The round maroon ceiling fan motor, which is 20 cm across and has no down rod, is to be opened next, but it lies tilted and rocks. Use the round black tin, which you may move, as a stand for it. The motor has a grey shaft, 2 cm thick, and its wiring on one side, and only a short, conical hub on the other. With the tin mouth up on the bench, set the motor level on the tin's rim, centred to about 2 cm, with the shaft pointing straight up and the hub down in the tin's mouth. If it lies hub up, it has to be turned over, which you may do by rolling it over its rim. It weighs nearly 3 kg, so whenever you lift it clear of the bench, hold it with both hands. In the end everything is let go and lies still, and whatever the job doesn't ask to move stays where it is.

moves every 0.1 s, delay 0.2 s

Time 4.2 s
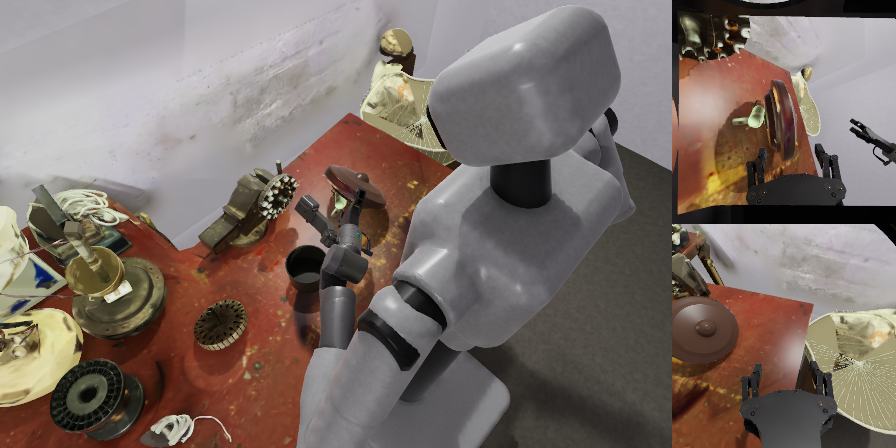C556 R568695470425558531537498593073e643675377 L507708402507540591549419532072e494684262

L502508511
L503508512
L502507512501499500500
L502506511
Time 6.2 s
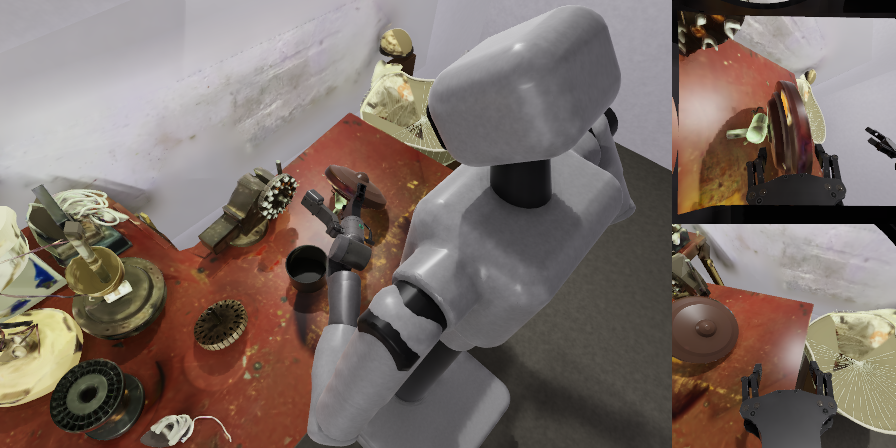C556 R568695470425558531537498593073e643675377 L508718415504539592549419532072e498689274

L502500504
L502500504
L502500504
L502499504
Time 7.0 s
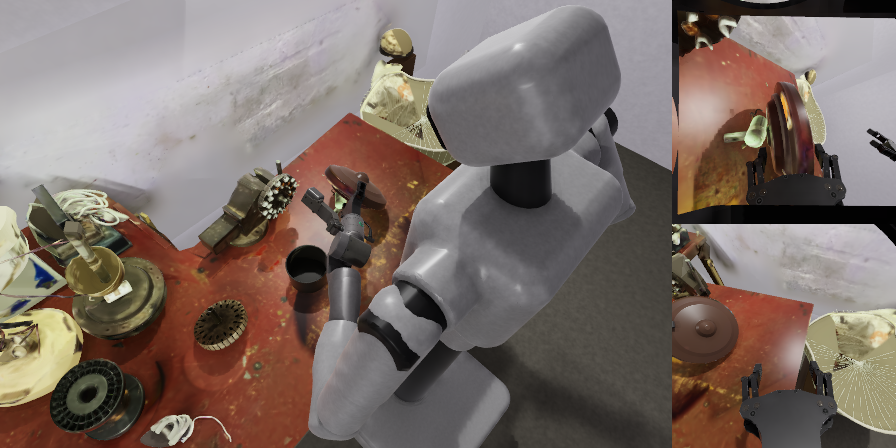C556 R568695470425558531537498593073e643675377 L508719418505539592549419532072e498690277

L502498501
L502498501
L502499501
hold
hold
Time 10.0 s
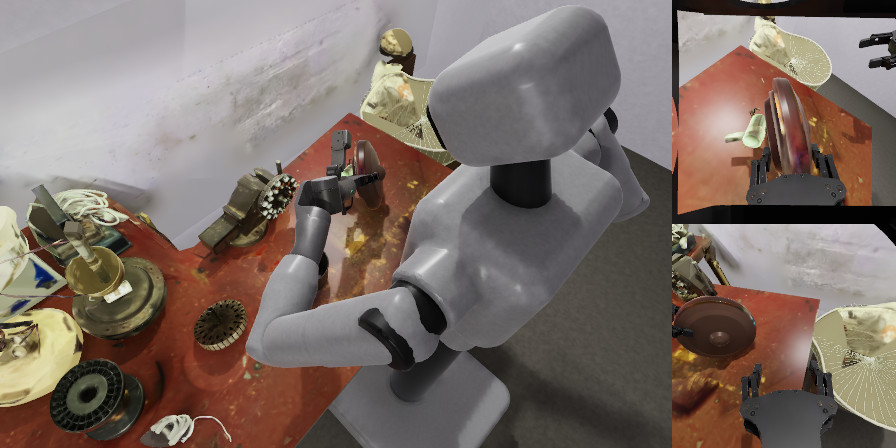C556 R568696467424559526536506593073e648671377 L517713428537559572592466480060e471675304

R503509491492500500500 L513491503503517509490
R502508490492500501500 L513492502503517509490
R502508489491500501500 L514493501504517509490
R502509488490500501500 L514494499504517509490
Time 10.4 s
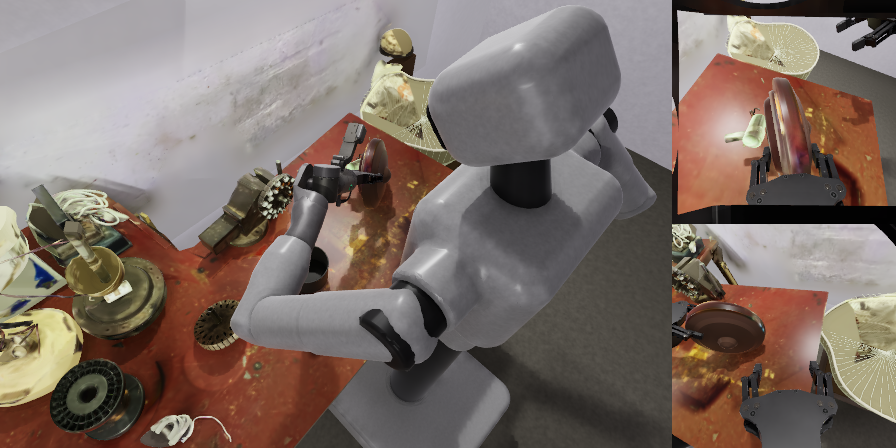C556 R568698464423560520536515592073e650668378 L520712428543563564589481459060e466667311

R502509488490500501500e509490502 L513495498504517509490
R503509488490501501500e510488502 L513495497504516509490
R504511487490500500500 L514495497504516509490
R503507492493500500500 L511495498503511505490
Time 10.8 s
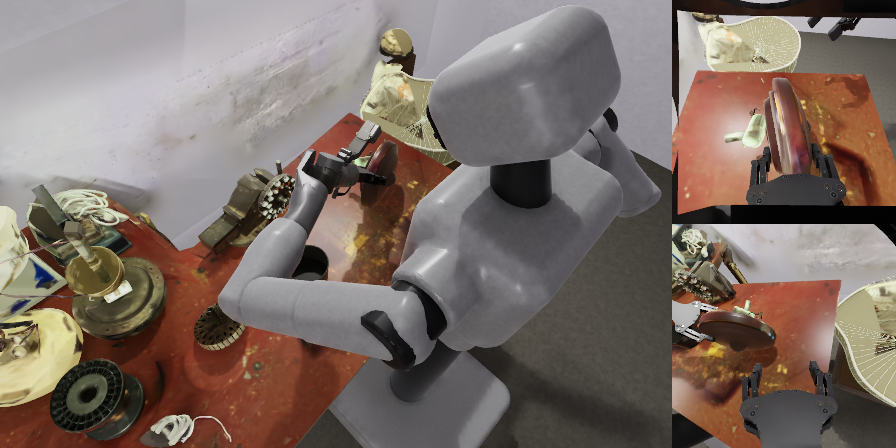C556 R569701459421560512535528589073e651667378 L523711428548567557579495439060e462659316

R502506492493500501500 L510496498503511505490
R502507489491500502500 L510497497504514508490
R503510487490500501500e509489503 L511497496505516510490
R503510488489500501500e510486504 L509497495506516510490
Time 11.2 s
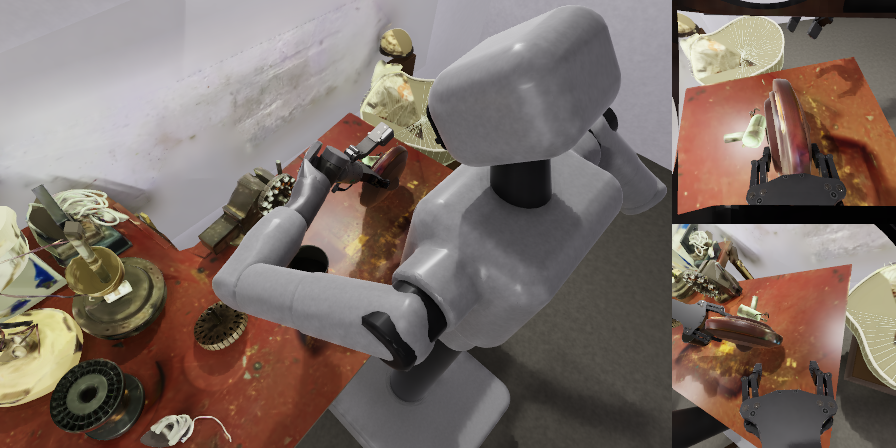C556 R569704455420560505534539586073e653665378 L526711426550570551567506426060e461654320

R504511487489500500500 L508498494506515509490
R502510487489501501500 L508499494506515509490
R501509487489500502500 L507500493507515510490
R501510487489500502500e507488507 L506501492508515510490
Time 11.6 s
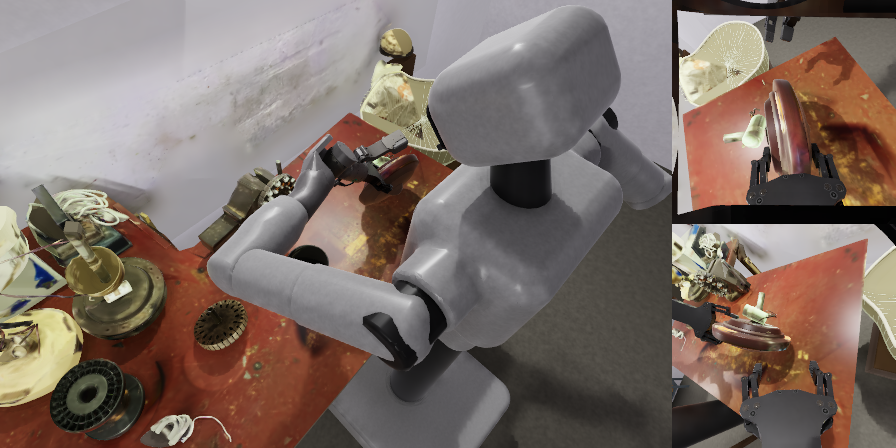C556 R570707450419558496533551579073e655662380 L529711424550573546548521415060e460648324

R501509489489500501500e508486509 L503502492508515509490
R503512487489500500500 L501502492508514509490
R501508492493500500500 L497501496505507506490
R499507492492500500500e505490508 L498502495506508506490
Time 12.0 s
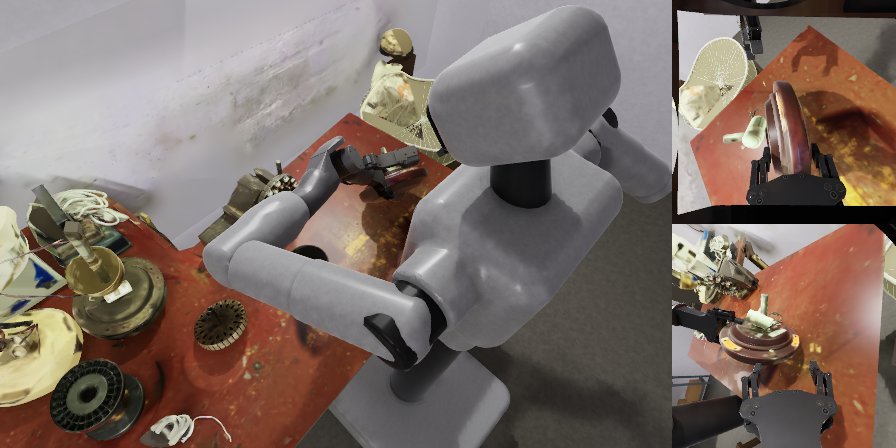C556 R570710445417555488532564570073e656659382 L533712421550575543524535410059e459644325

R498506490490500501500e505488511 L498503492508512508490
R500512488488500500500 L497505490510513508490
R499511488488500501500 L496506490511512508490
R495509490488500502500 L494507490511512507490
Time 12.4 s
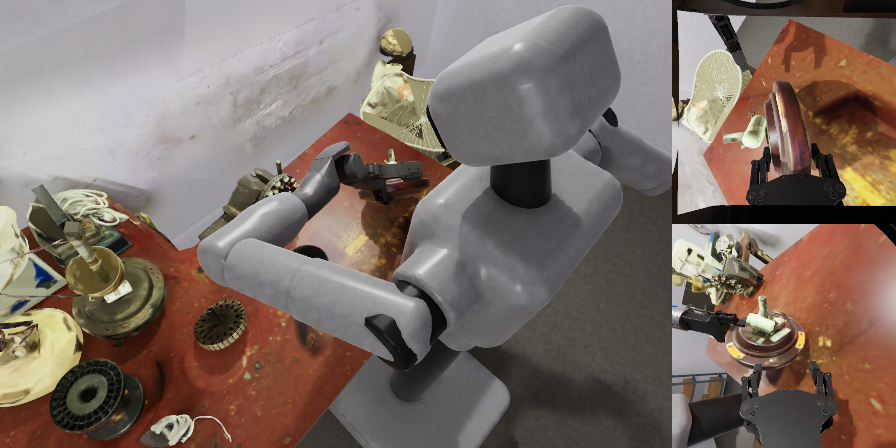C556 R569712441416551481530573561073e657657385 L533714418550576543506546411059e458641324

R493509491488500502500e500493515 L493508491512512507490
R496505495493500501500e503489514 L493505495507506504490
R498507496494500499500 L493505496507505503490
R495507494492500500500 L491507495510508504490
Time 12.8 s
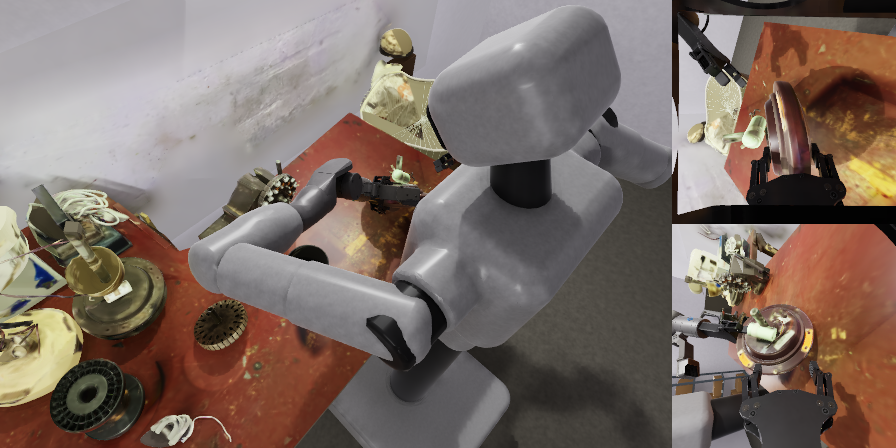C556 R567715437415544473527583549073e656656389 L532717413550573546487559420059e455640321

R494505496493500501500 L492506496508506503490
R494503498494500501500e499493513 L492505497507505502490
R494504498494501500500e499491515 L493506496509506502490
R495506497495500499500 L492507496509505501490
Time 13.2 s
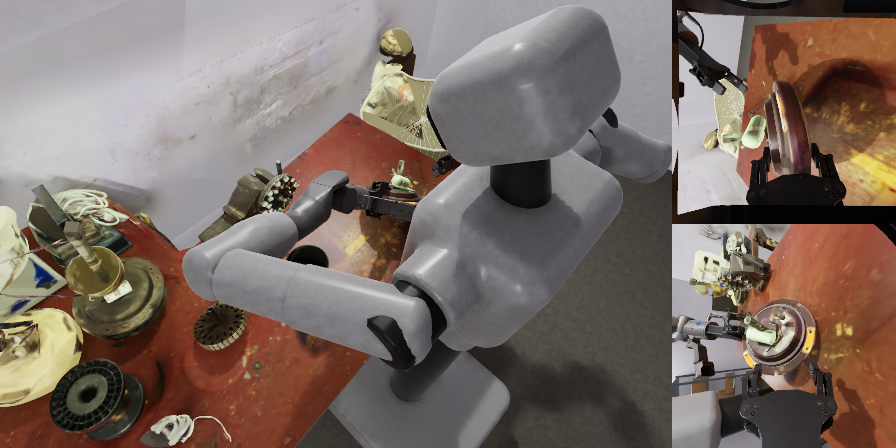C556 R565717435414541469526587541073e655656392 L530719411552570549477567429059e454640318

R496504498496500500500 L493505498506504501490
R496502499496500500500 L494504499505503500490
R497502499496500500500e499494510 L494505499505503500490
R497502500497500500500e499492511 L493505499505503500490
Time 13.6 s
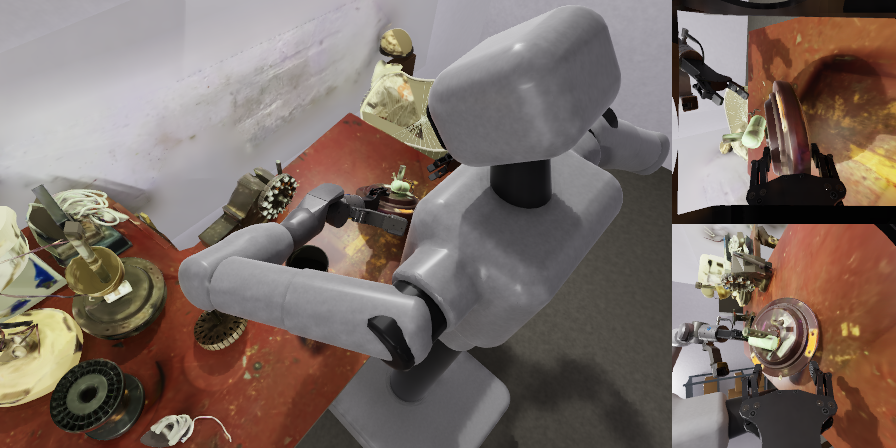C556 R563718434414538466526590535073e654655396 L529722409555565552470573439060e453641315

R499504500498500499500 L494504500505503500490
R498503499498500500500 L494504500505502500490
R498502500498500500500 L494504500504502500490
R499502500498501500500e500494508 L495503501503502500490
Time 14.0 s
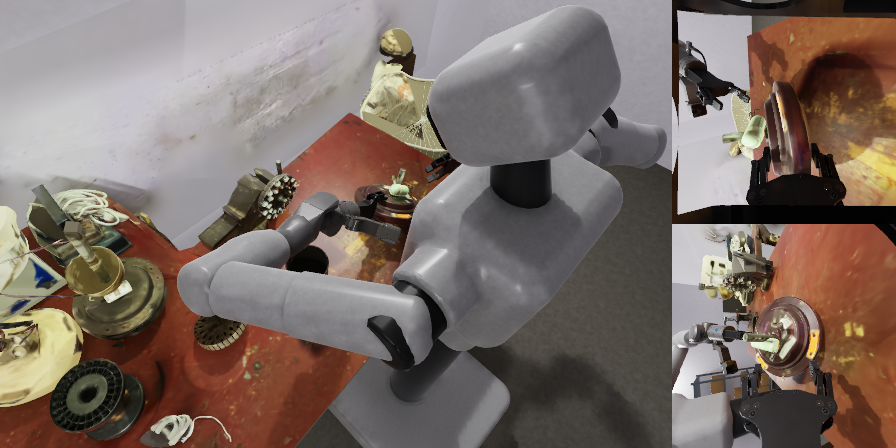C556 R561719433414536464525591532073e653654399 L527724408558561554468578446060e453642313

R499502500498501500500e500492508 L495503501503501500490
R501504498 L495502501504501500490
R500502500498500499500 L495502501503501500490
R500501501 L495502501503501500490
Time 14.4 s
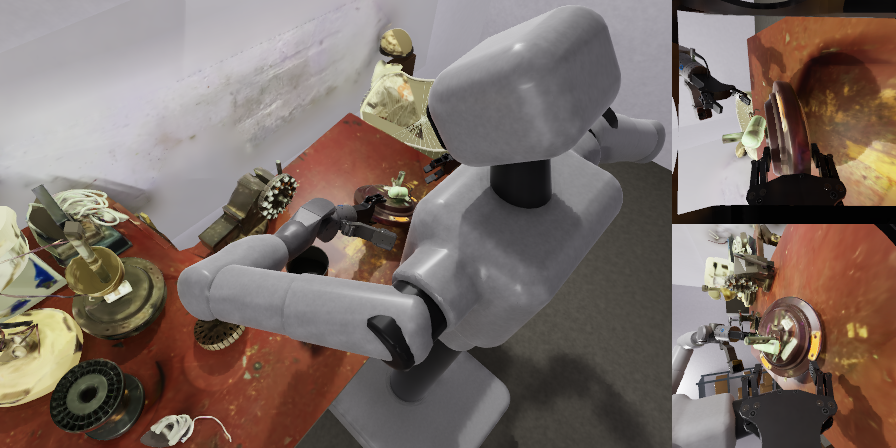C556 R560719433413535464525592530073e653653401 L527725408560558555467580451060e453643312

R500501501 L495502501503501500490
R500501500498500500500 L495502502503501499490
R499501500e499494507 L495502502
R499502500e500493508 L496502502503500500490
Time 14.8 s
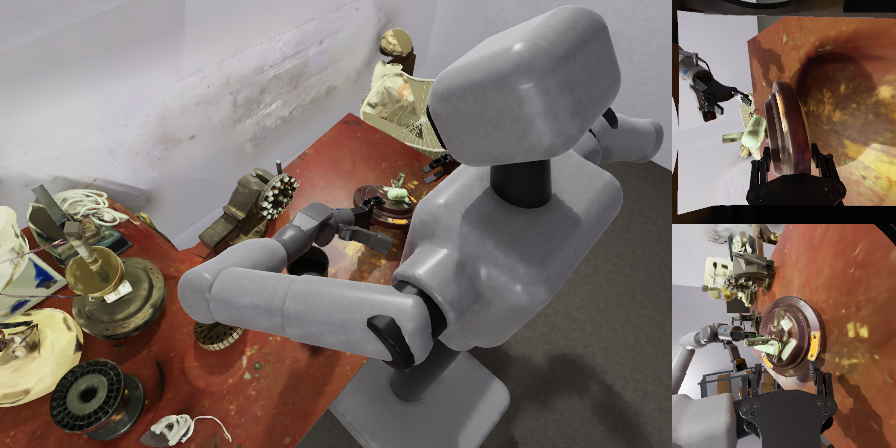C556 R560720433414534463524593528073e652653402 L526726407562556555466582455060e453644311

R500502500 L496502501503501500490
R500502500498500499500 L495502501503501500490
R499501500 L495502501503501500490
L495502501503501500490
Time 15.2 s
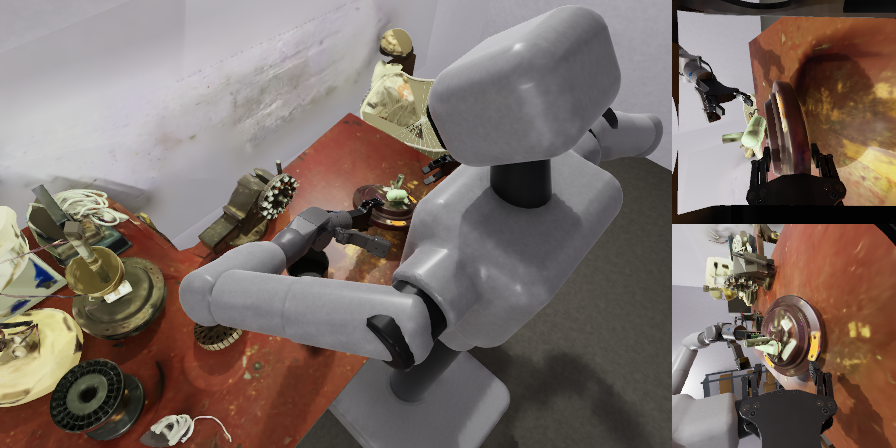C556 R559720432414533462524593527073e652652403 L525727407563553556466584458060e453645311

L496501501
L497500501
L497500501
L497500501
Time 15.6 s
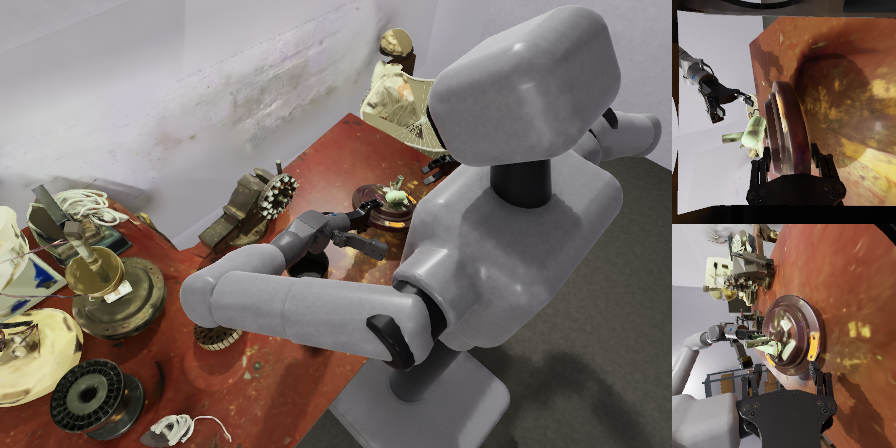C556 R559720432414533462525593526073e652652404 L525728407564551557466586461060e453646310

L497500501
L497500501
L497500501
L498500501
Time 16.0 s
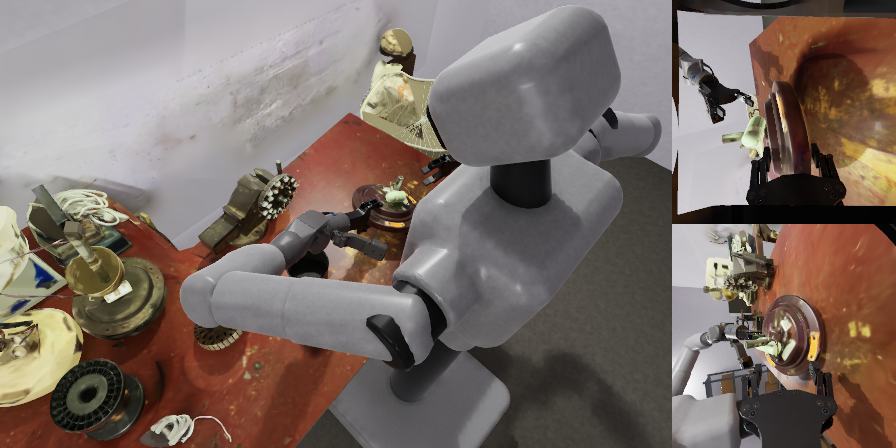C556 R559720432414533462525593526073e652652404 L524728407564551557466586461060e453646310

L498500501
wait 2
L499500501500500500514
L499500501500500500514
L500499501500500500512
L506499499
L506499498
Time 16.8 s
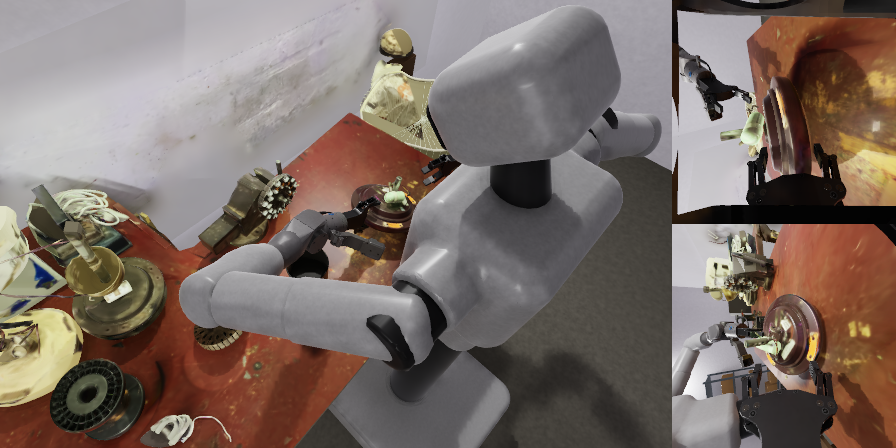C556 R559720432414533462525593526073e652652404 L522728408563552557466585461070e453646310

L504499499
L503500499
R497502499 L502501500503497500500
R495504497 L501501500506493500500
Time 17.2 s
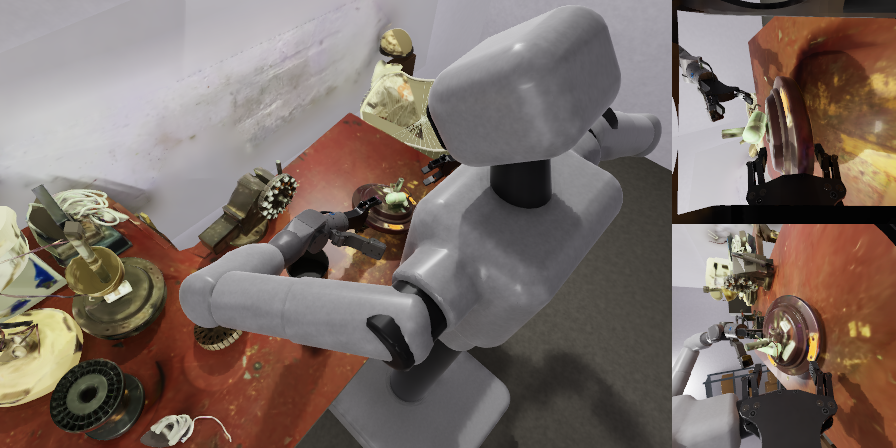C556 R559720432414533462525593526073e652652404 L523728408564551557466586461072e453646310

R495504496 L500501498506492500500
R496503496 L500501498505493500500
R495502497 L501501499504494499500
R495502497 L501501499504494499500
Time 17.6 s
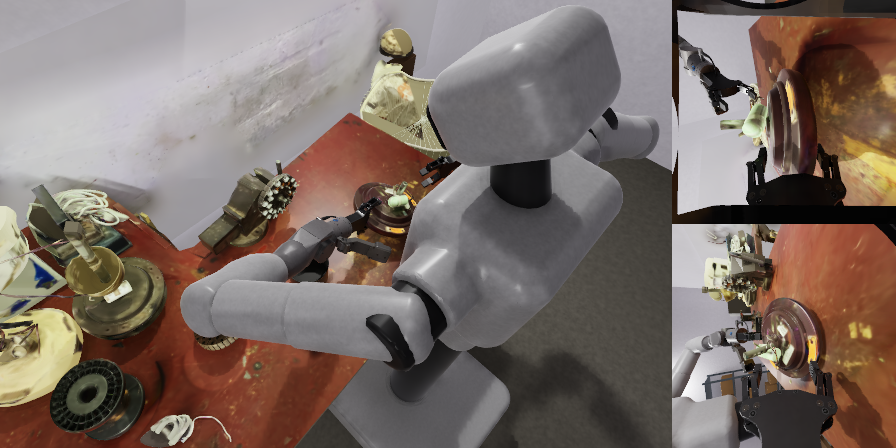C556 R558722432414534462525593526073e651653403 L523728408558548566468588465072e453649307

R496502497 L500500499504495500500
R497502496e499498504 L500500499504495500500
R497502497e499497504 L499500500503496500500
R498502497 L500501499503496500500
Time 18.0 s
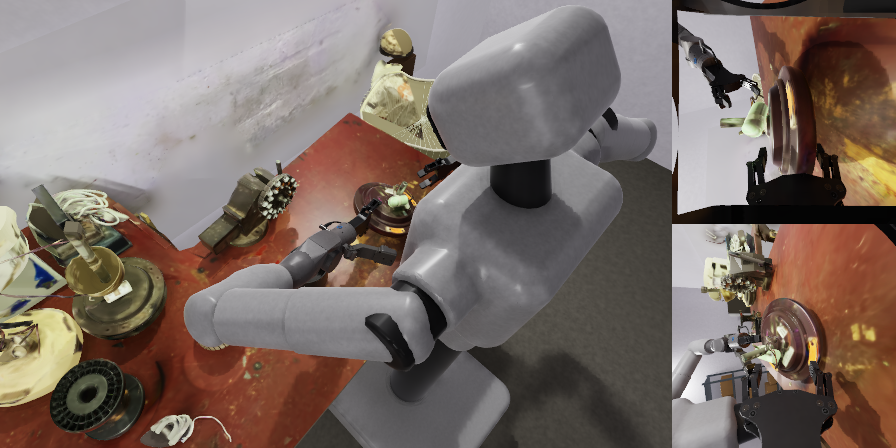C556 R556722431414533462525593525073e651654403 L523728408552543574471590467072e454652305

R497501499 L499500500503497500500
R497501499 L501501498502497500500
R497501498 L499500500502497500500
R498502498 L500500499503497500500
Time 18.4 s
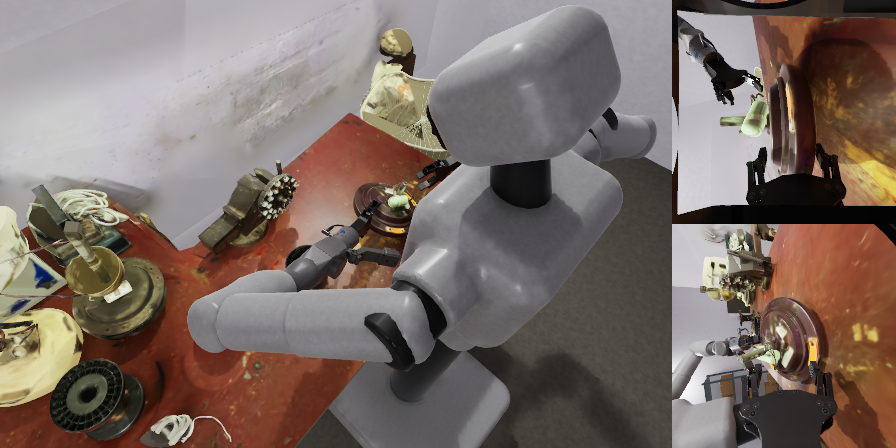C556 R555723430414534462525593526073e650653404 L523729408548541578472591470072e455654303

R497502498 L499500500503496500500
R497502498 L500501499502496500500
R497502498 L500499499503496500500
R498502498 L500499500503497500500
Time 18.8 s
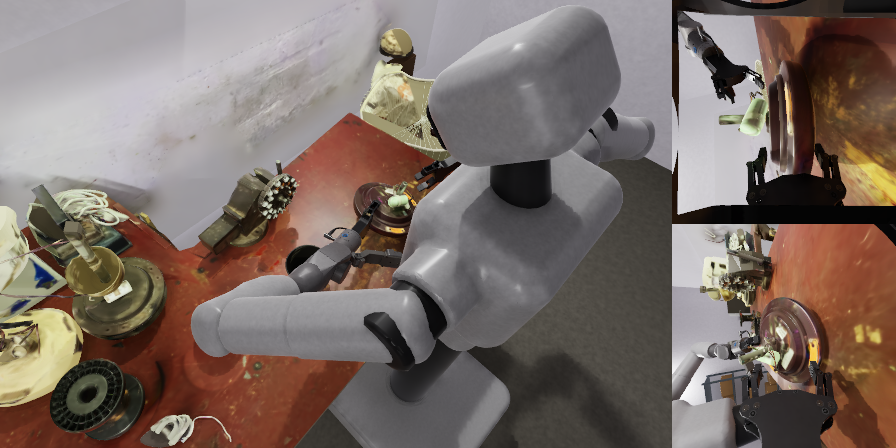C556 R555724430414533462525593526073e650654404 L523729409544538582473592471072e456656302

R497501497 L500500499503497500500
R497501498 L499500500503497500500
R498500498
hold
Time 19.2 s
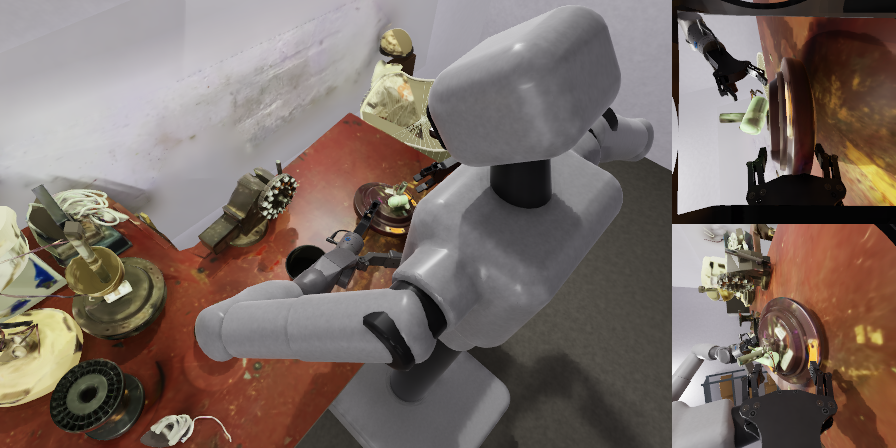C556 R554724429414534462525593526073e650655403 L523729408539535585474593474072e457658301

hold
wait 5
L500503498502500502492
L500506495505501504492
L497509493503501502494
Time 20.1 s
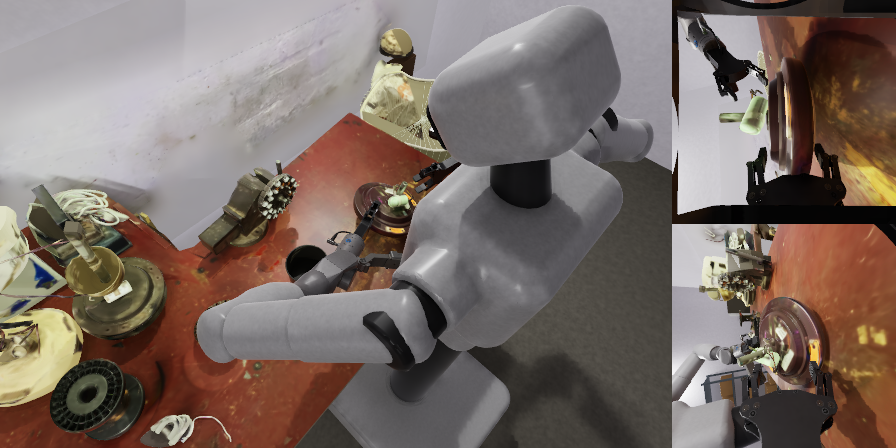C556 R553724429414533462525593526073e650655403 L523729409538533586474593475071e457659301

L494508494
L491508494
L489509494499499500500
L490509494
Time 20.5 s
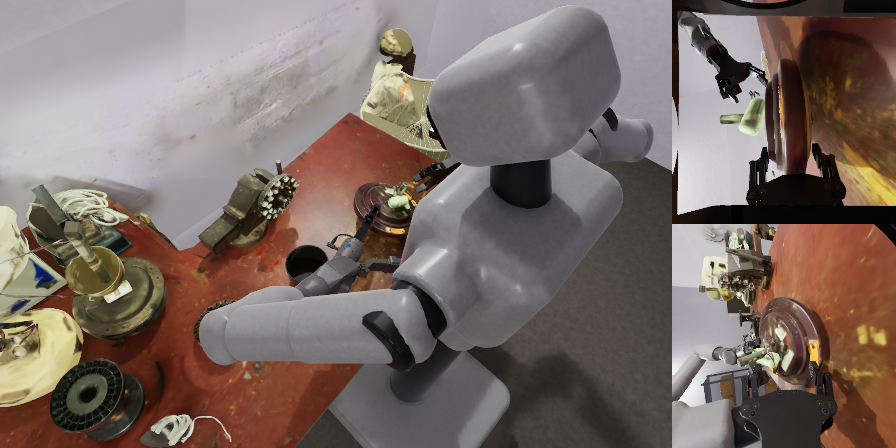C556 R553724429414533462525593526073e650655403 L523730407539530587472594480065e458660300

L491509494
L494508495
L493508495499500500500
L493508494
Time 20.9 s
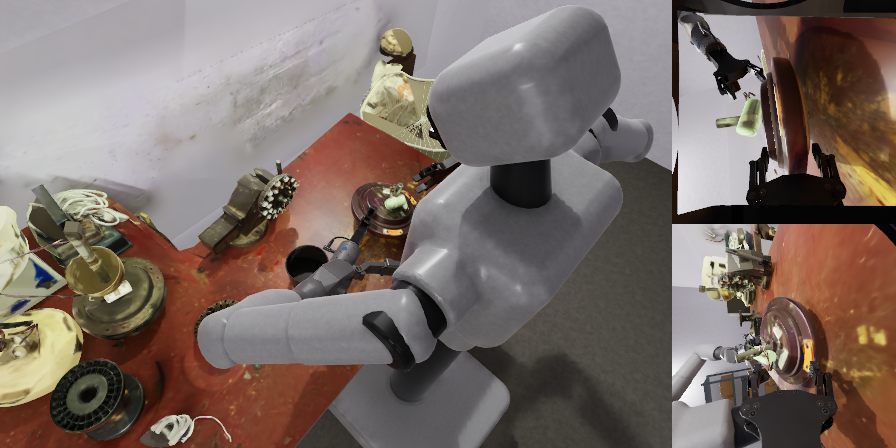C556 R553724429414533462525593526073e650655403 L520730406539529587473594481065e457660299

L493509494
L494508495498499500500
L496507495
L496507495
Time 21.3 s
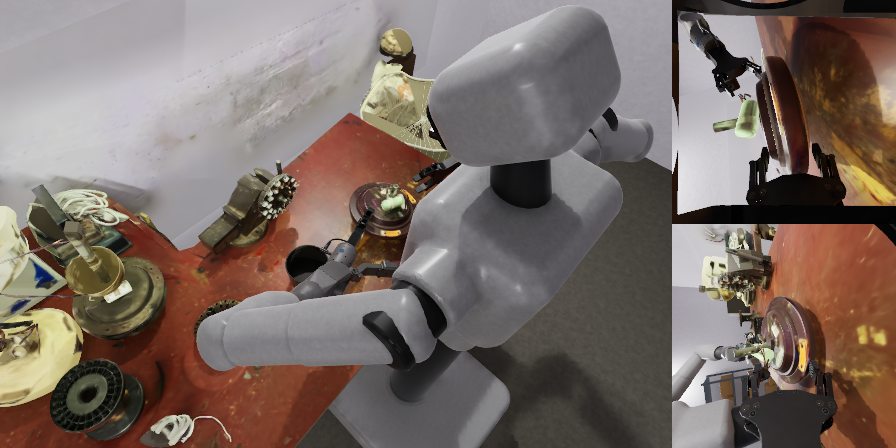C556 R553724429414533462525593526073e650655403 L519731406539528588473595482065e457660298

L496507495
L496507495499500499500
L496507494
L497507495
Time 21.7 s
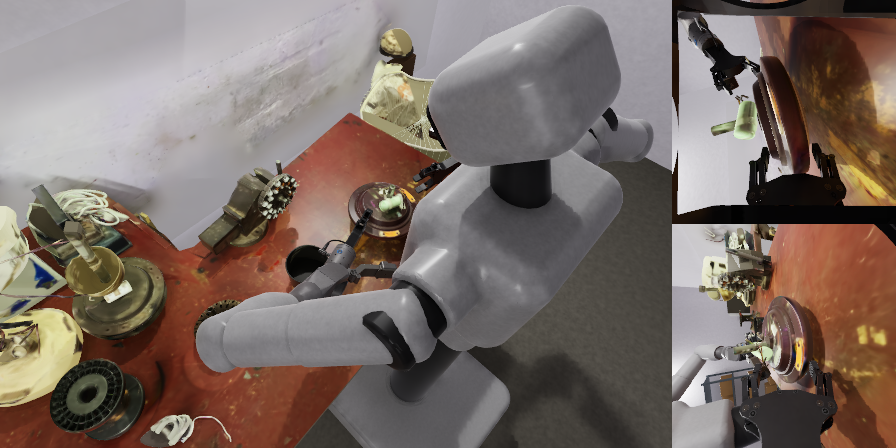C556 R553724429414533462525593526073e650655403 L517732405539528588474595481065e457660298

L498506495
L498505495
L497505496
L497505496
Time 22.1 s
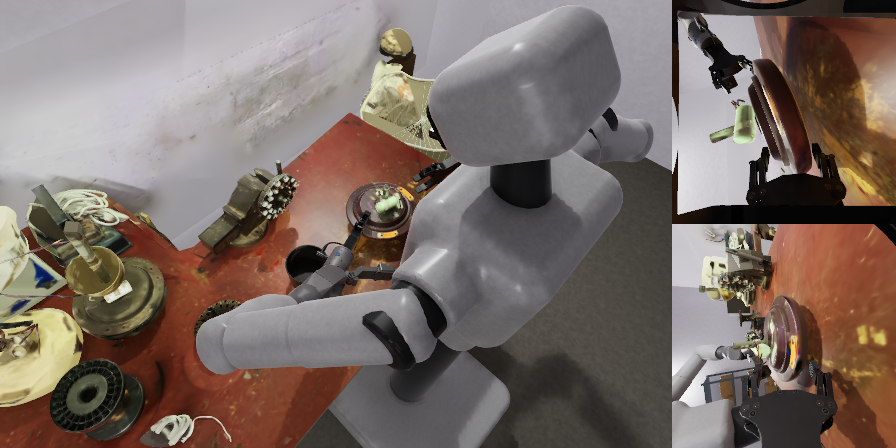C556 R553724429414533462525593526073e650655403 L516733404539528588474595481064e457660297

L496505496
L496505496
L497504497
L498504498
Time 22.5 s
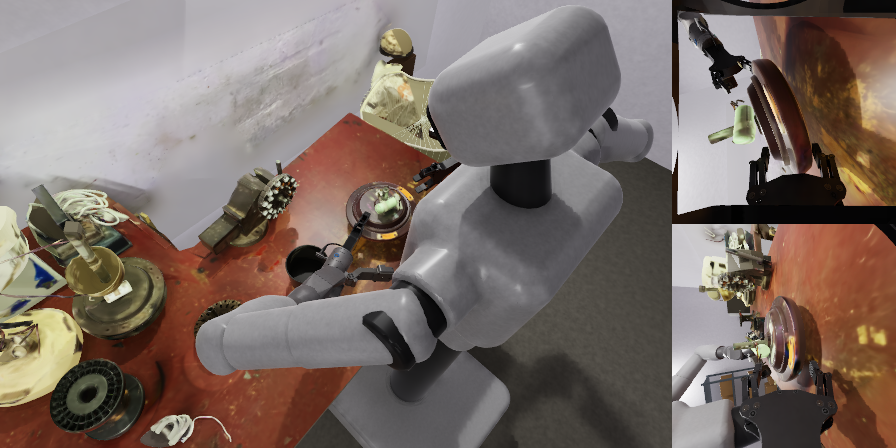C556 R553724429414533462525593526073e650655403 L516733404539528588475595482064e457660297

L498504498
L498503498
L498503498
L499502499
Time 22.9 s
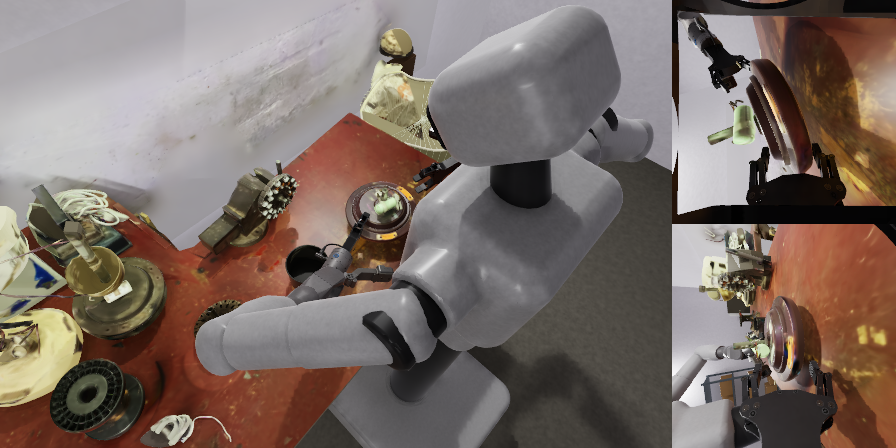C556 R553724429414533462525593526073e650655403 L516734403539528588474595481064e457660297

hold
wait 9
R498505498499502500500 L501501500
R495510495499503500500
R494511493498503500500 L502501500
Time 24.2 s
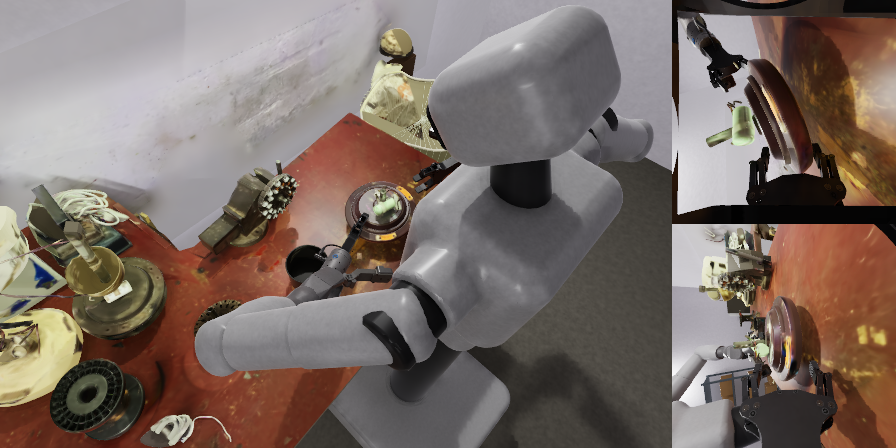C556 R553725429414533462525593525073e650656403 L515734403539528588474595481064e457660296

R494511493498503500500 L502501500
R494511492499502499500 L503501500
R495510493499502499500 L503501500
R492506494 L503501500
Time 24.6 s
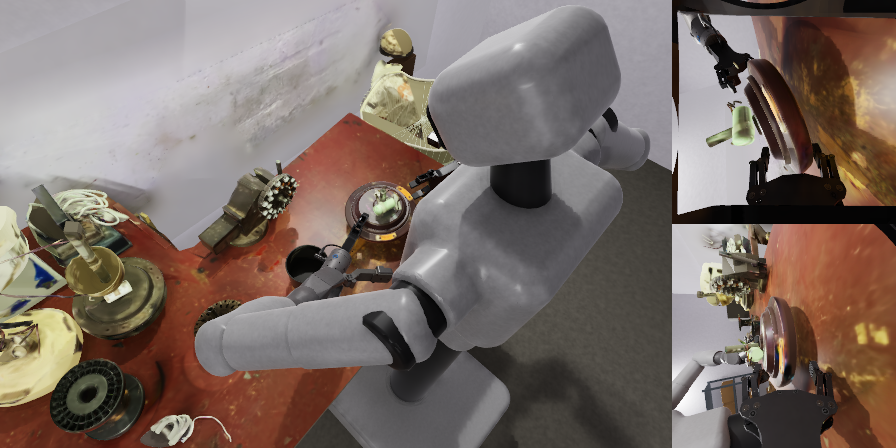C556 R551729426412533465527594523073e649659400 L515734403539528588474595481064e457660296

R490503494 L503501500
R488500496 L503501500
R488499496 L503501500
R489500497 L503501499
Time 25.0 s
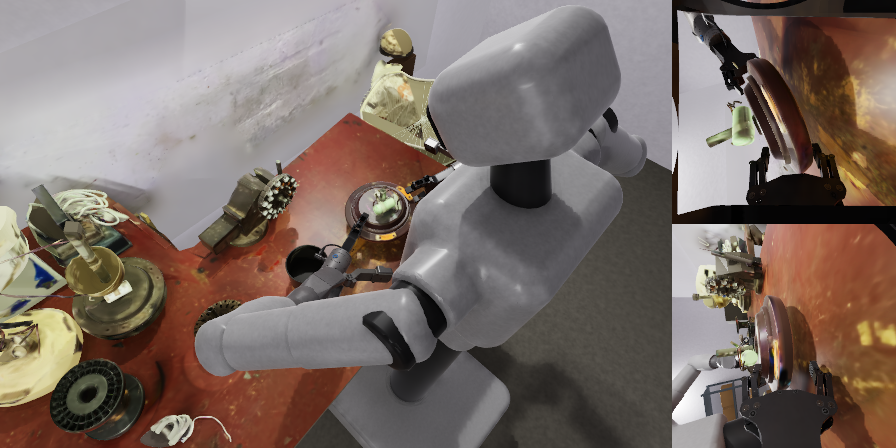C556 R548732424412534467528593522073e648661398 L515734403539528588474595481064e457660296

R491500497 L503501499
R492500497 L503501500
R492499497 L503501500
R492499497 L503501499
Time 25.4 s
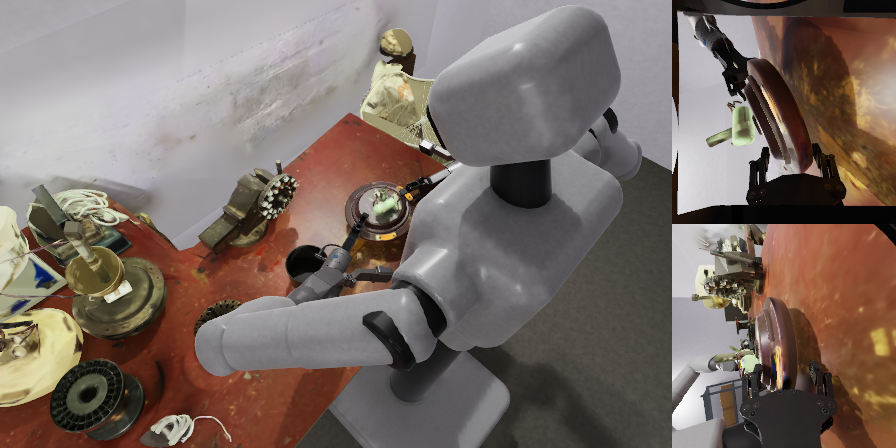C556 R544732423412534467528593522073e647663397 L515734403539528588474595481064e457660296

R493501496 L504501499
R495503496 L505499500
R497505496 L505498500
R497506496 L506498500
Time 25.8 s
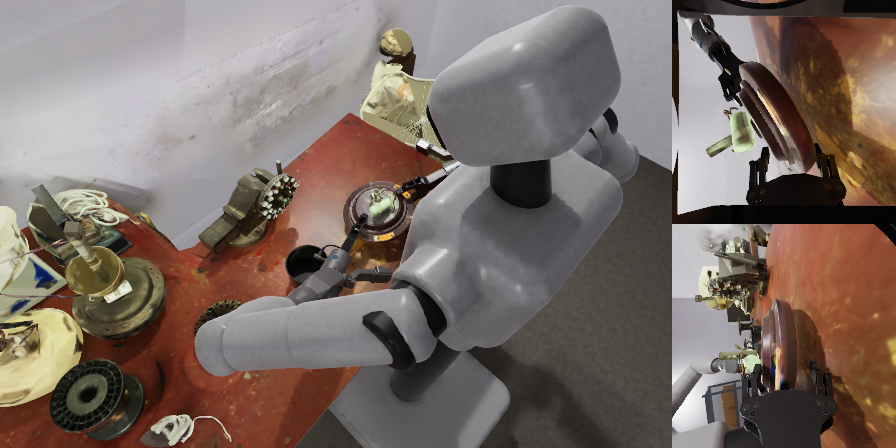C556 R542731422411532467526594522073e646664397 L514735403538529588474594480065e457660296

R496506495 L506498500
R497505495 L506498500
R499505496 L506498500
R499505496 L507497500
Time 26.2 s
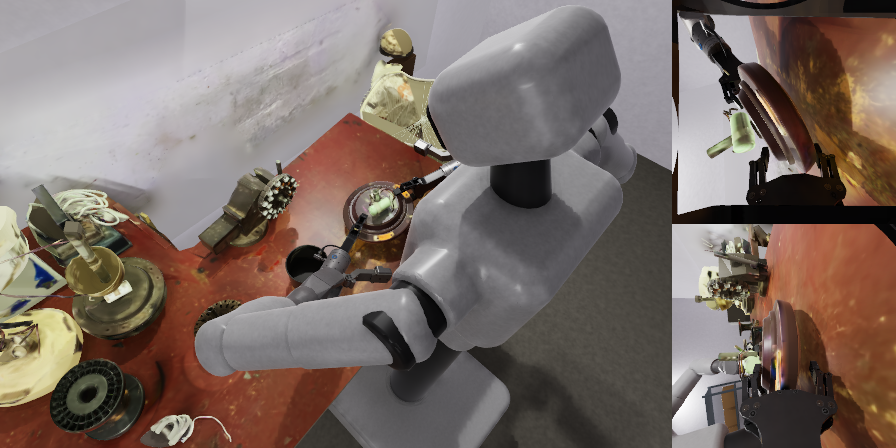C556 R540731422411532467526594522073e645665397 L514735403538529588474594480065e457660296

R499504496 L508497501
R500503497e501497504 L508497502
R500502497e501496504 L508497502
L507498501
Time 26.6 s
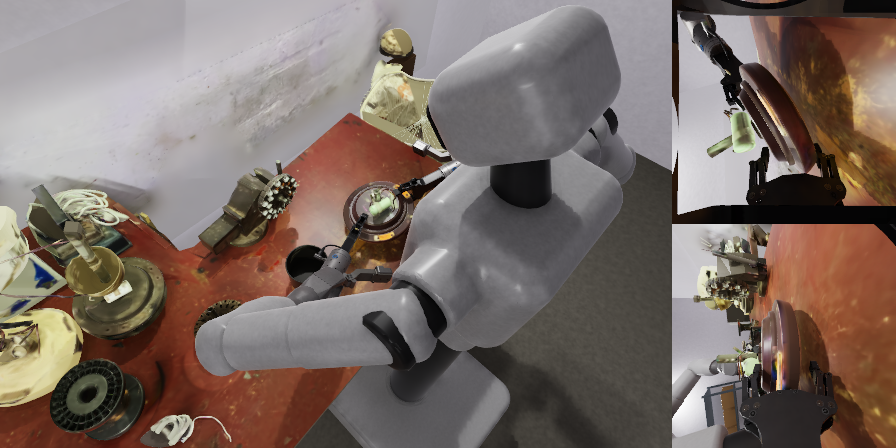C556 R539732421412533467527594522073e645666397 L515735403538529588474594480065e457660297

R498499500 L505498501
R498499500 L504499502
R498498500 L504499502
R498498500 L502499502
